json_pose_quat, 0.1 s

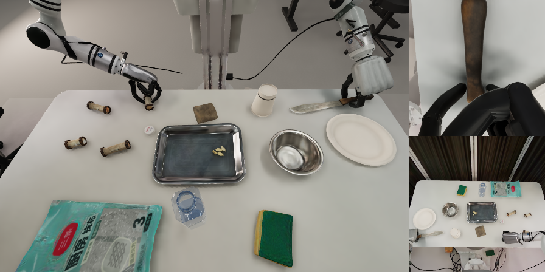R 295 -233 16, 4 -13 -99, -35 93 -13, 19, tips -32 95 115, -51 112 136, -39 71 78, -49 76 61, -64 78 50. L 277 453 12, 5 -26 -96, 97 23 -1, 23, tips 20 95 120, 42 117 141, 33 73 79, 47 77 69, 61 81 58. Camera 719 7 469, -53 -6 -84, -5 100 -4
{"right": {"position": [0.295, -0.233, 0.016], "rotation": [0.008, -0.177, 0.982, -0.067], "gripper": 0.019, "thumb": [-0.032, 0.095, 0.115], "index": [-0.051, 0.112, 0.136], "middle": [-0.039, 0.071, 0.078], "ring": [-0.049, 0.076, 0.061], "little": [-0.064, 0.078, 0.050]}, "left": {"position": [0.277, 0.453, 0.012], "rotation": [0.101, 0.614, 0.778, -0.087], "gripper": 0.023, "thumb": [0.020, 0.095, 0.120], "index": [0.042, 0.117, 0.141], "middle": [0.033, 0.073, 0.079], "ring": [0.047, 0.077, 0.069], "little": [0.061, 0.081, 0.058]}}

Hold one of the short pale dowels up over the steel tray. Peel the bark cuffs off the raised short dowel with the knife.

{"right": {"position": [0.301, -0.230, 0.034], "rotation": [0.011, -0.169, 0.983, -0.068], "gripper": 0.000, "index": [-0.051, 0.113, 0.136]}, "left": {"position": [0.283, 0.449, 0.053], "rotation": [0.103, 0.632, 0.764, -0.074], "gripper": 0.000}}
